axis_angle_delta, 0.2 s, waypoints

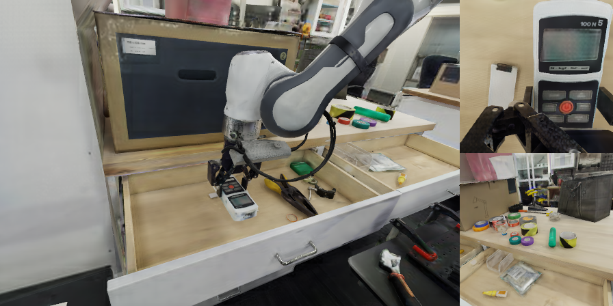R 446 462 -57, 0 2 -100, 1 100 2, 65. Camera 33 705 311, 78 -42 -47, -43 -90 10

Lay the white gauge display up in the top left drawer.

position: 0.8 1.2 -5.8; rotation: -0.75 0.16 -0.64 1.4; gripper: 2.5
